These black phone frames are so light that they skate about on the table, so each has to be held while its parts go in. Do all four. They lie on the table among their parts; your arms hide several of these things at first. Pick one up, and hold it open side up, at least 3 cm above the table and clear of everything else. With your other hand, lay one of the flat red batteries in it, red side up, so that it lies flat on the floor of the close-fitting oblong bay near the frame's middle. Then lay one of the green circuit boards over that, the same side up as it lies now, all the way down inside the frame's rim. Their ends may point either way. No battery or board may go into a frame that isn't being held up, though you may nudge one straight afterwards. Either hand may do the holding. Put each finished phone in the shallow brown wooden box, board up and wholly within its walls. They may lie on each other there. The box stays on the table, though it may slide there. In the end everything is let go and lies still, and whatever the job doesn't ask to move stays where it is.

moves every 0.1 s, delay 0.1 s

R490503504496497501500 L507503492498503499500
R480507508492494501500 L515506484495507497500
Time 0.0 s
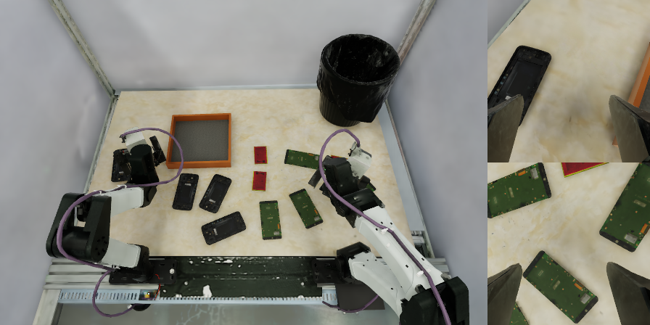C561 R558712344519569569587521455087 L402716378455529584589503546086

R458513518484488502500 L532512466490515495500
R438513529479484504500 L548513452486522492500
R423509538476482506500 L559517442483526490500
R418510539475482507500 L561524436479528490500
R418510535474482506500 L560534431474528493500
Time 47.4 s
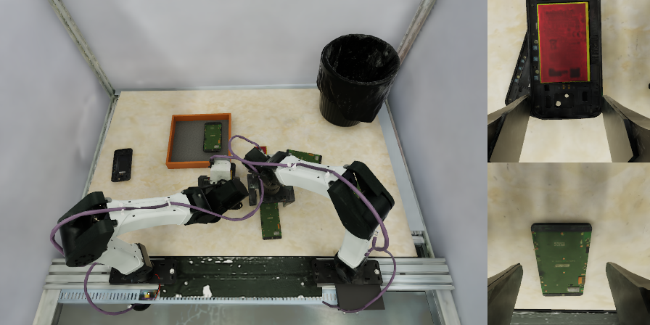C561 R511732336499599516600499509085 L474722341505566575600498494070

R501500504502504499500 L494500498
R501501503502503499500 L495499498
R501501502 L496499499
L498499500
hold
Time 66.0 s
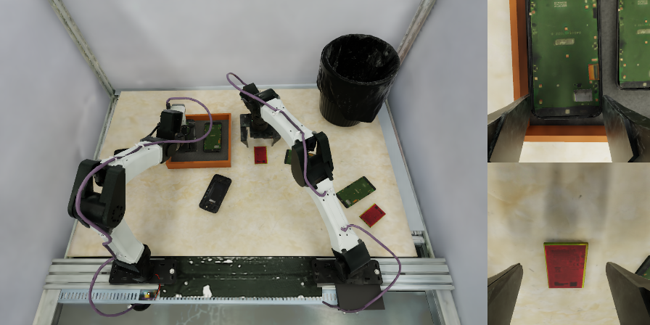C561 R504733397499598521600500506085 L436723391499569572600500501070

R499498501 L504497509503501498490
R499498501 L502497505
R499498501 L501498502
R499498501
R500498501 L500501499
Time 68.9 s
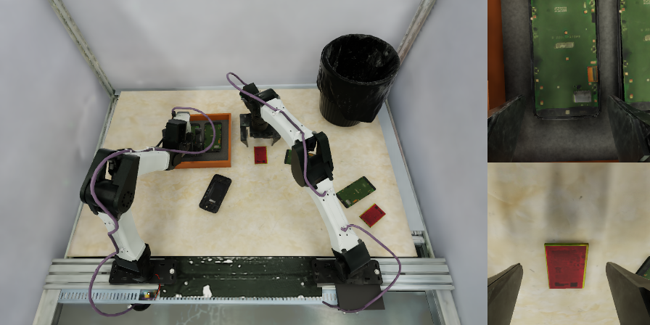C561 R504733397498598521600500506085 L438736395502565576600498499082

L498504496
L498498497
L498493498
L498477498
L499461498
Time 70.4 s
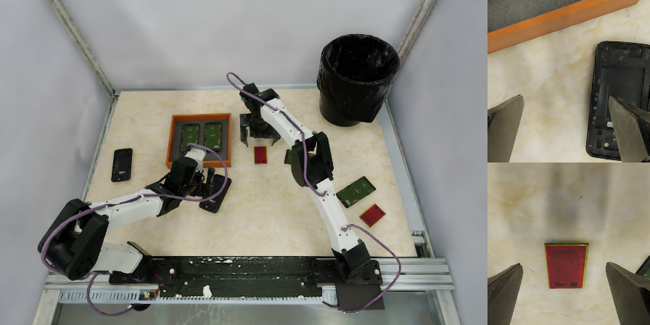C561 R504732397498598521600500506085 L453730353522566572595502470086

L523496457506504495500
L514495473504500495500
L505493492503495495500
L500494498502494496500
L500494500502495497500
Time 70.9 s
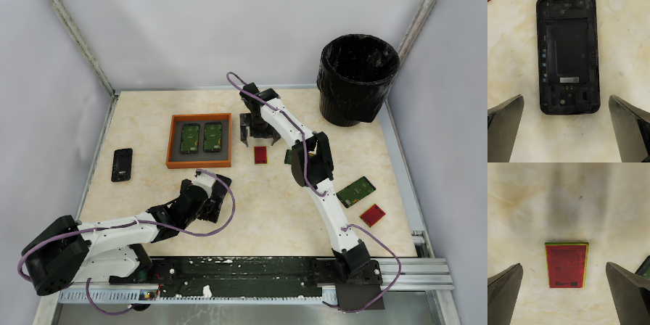C561 R504732397498598522600500506085 L461731338531562572592501460086

L500494500501496497500
L500495500501497497500
L501495500501498497500
L500495500501498498500
L500497499
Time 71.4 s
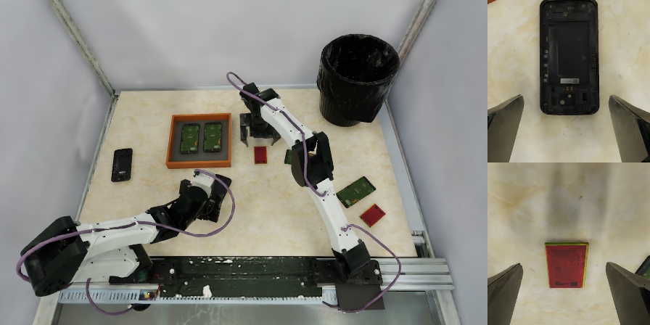C561 R504732397498598522600500506085 L461730338530560574593500462086

hold
hold
L498502499
L499502499
hold
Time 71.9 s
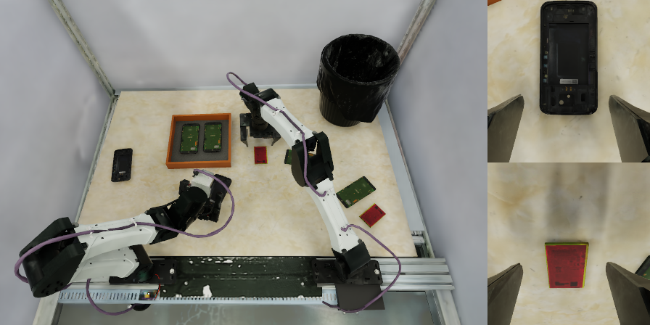C561 R504732397498598522600500506085 L461729338530560574593499463086

hold
R500505500499501500488 L500505500
R501509501498501499488 L501508499
R502514501498501499490 L501514499
R501517501 L502515499500501499500
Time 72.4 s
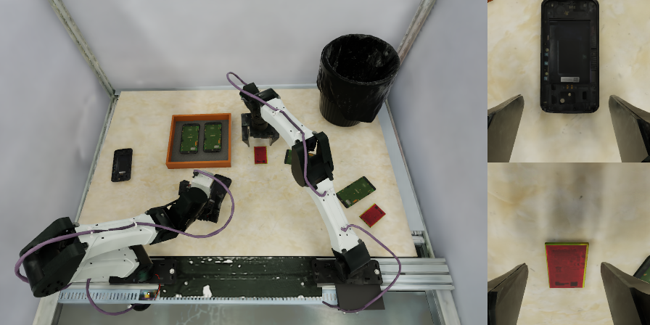C561 R504732397498598522600501506074 L460731337529561574593500463086

R501521500497501498500 L504514501
R502523500497501498500 L506508503502501497500
R502525499496501498500 L508506504503501497500
R502527499496501498500 L507505504502501497500
R502529499496501498500 L507506503502501497500
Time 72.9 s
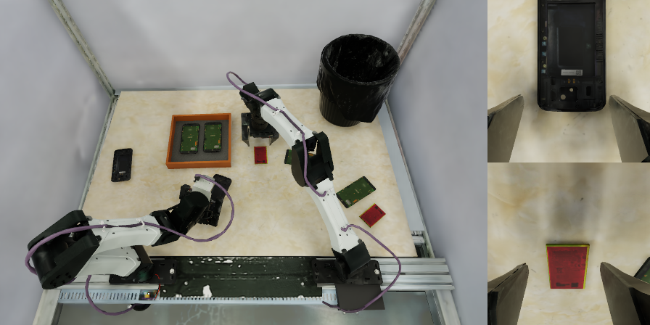C561 R504732398498597522600501506074 L460737336529562573593501463086

R502529499496501498500 L506504504502501497500
R503529498496501498500 L505502504502501497500
R503529497495501497500 L505500504502501497500
R504529496495501497500 L504500503
R504527496495501497500 L504500502
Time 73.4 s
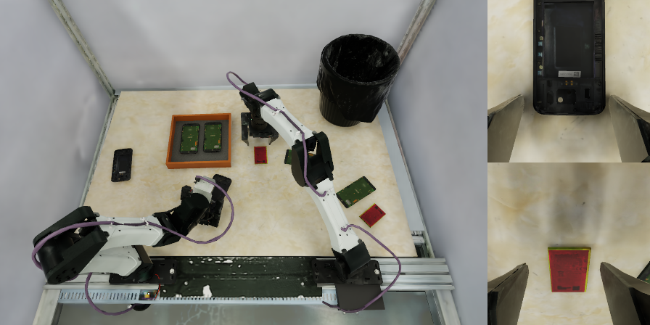C561 R503732398497597523600501506074 L460738337530561574593500463086

R504528496495501497500 L504501502
R504526496495501497500 L503501502
R503520496496501498500 L503501501
R502509498
R501503499
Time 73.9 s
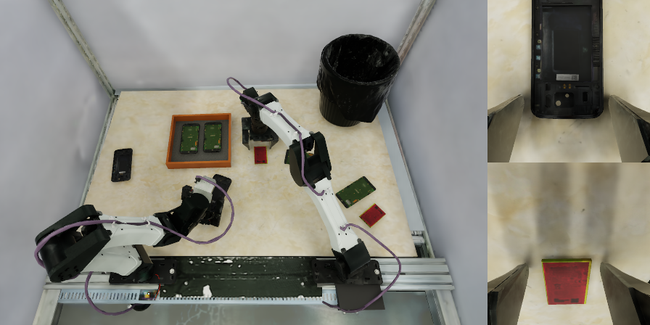C561 R504739398499598520600500506073 L461738337530560574593499463086

R501502499
R501502499
R501502499
R501502499
R501502499
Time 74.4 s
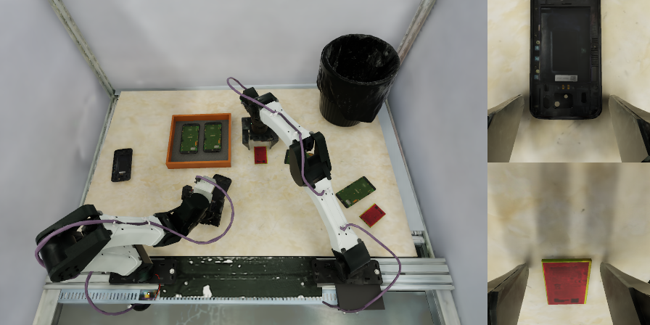C561 R504739398499598520600500505073 L461738337531559574593498463086

R501502499
R501502499
R501502499
R501502499
R501502499500500499463 L499500500500500501472
R501502499500500499463 L499500500500500501472
R501502499500499499473 L499500500500500500479
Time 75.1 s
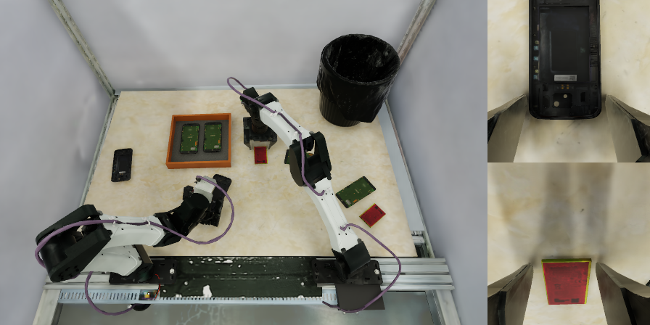C561 R504739398499598520600500505057 L461738337531560574592499462075

R501502499499499499488 L499500500500500500489
R501502499499499499488 L499500500500500500489
R501502499500499499488 L500500500500500500489
R501496499 L500494500
R500490499501499500490 L500488500
R504477493502500500490 L510477501500497500490
R507465486503500501490 L522468502500495500490
R514455472503502501490 L548464506501489499490
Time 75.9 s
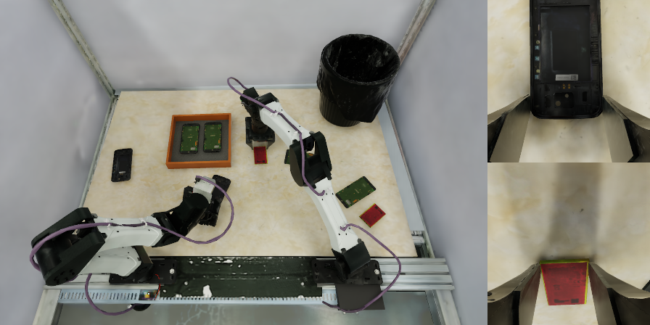C561 R504739397499598520600500504049 L462737336531561573592500461070

R518445463504503501490 L565467507501483499490
R519436461507504502490 L571477507500477500490
R517429466511504503490 L568482507500472501490
R515428468513505504490 L557481508502472500490
R514433466512505504490 L548480507503473500490
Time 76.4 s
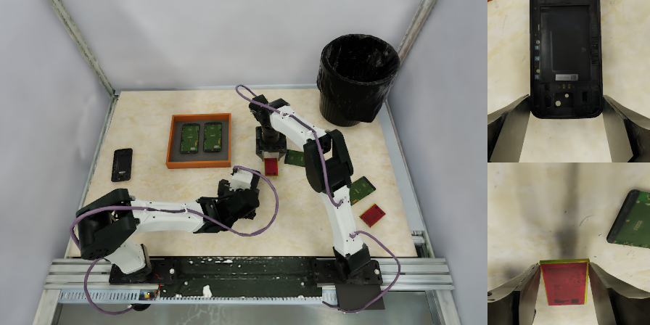C561 R515729379504599515600496500049 L492727338523562575596499472070

R500445470510504503490 L523486505503479501490
R484454474508502505490 L510489502503485501490
R464468486507501503490 L492493502503489502490
R454480490505500502490 L489493503504492503490
R459488496504501501490 L494492504504494501490
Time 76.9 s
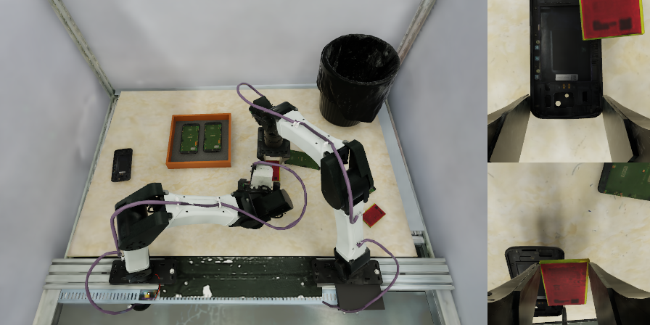C561 R513717369503598521600498496049 L503724339510563577599499489070

R467493504504501502490 L497491504505495501490
R483494506504502501490 L499491504505496500490
R492491507504501502490 L499490505505496500490
R493484509506501502490 L500491504504497500490
R493482509506500503490 L500494503503498500490
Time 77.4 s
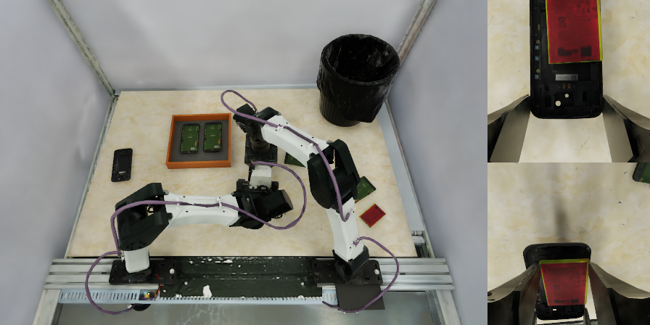C561 R505721366505598520600496495049 L502723339507561579600500492070

R494482508506500503490 L499497501
R493482508506499503490
R494483507505499502490
R494483507505499502490
R494483507505499502490
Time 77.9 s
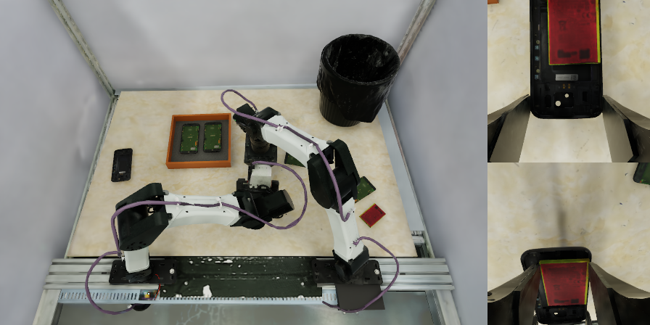C561 R504721367504598520600497494049 L502722340505560580600500493070

R495484506505499502490
R496487503503499502490
R498491500
R498492500
R500493499
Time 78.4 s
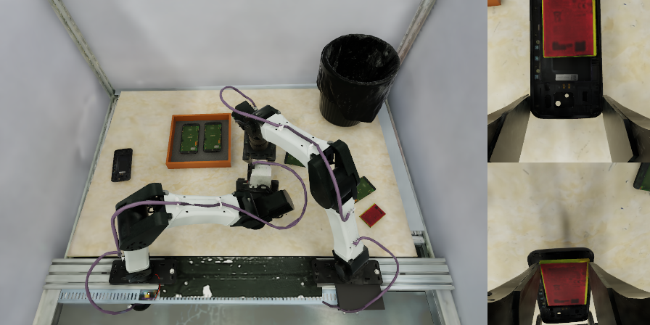C561 R503718369503597524600498494049 L502722340505559580600500494070

R500494499
R500495499
R500497498
hold
R500502498
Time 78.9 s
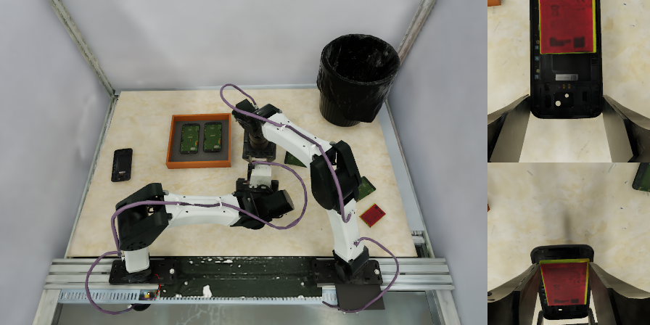C561 R503716369502597525600499494049 L502722340505559580600500494070

R500502499
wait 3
R499502496
R499503493
R499506488500500499490
R499509484
R501512484
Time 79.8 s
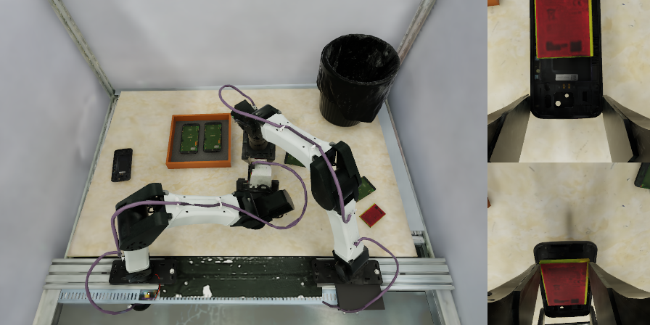C561 R502716367502597525600499496049 L502722340505559580600500493070

R502513489
R502512496501503500490
R503510499501504500490
R503508500501504500490
R503507500501503500490
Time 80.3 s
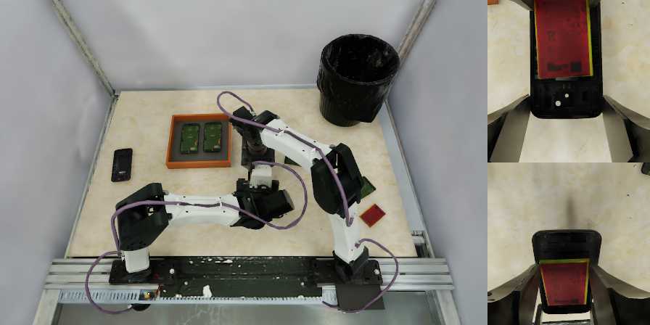C561 R502718364502597524600499497049 L502722340506560580600500493070

R503507500501503500490
R504507500501503499490
R503506500500503499514
R502504501501502499512
R502503501501501499511
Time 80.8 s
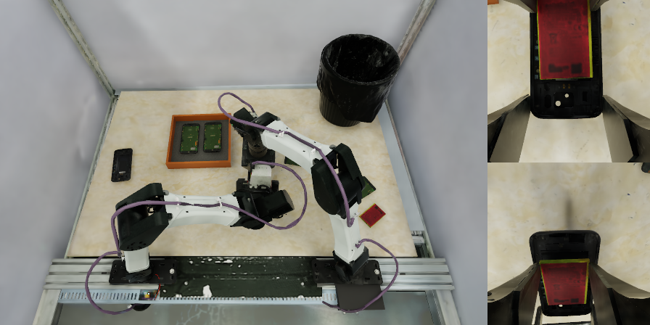C561 R502719363502597525600499495054 L502723340506560580600500493070

R502503501
hold
hold
R501495503
R501490505
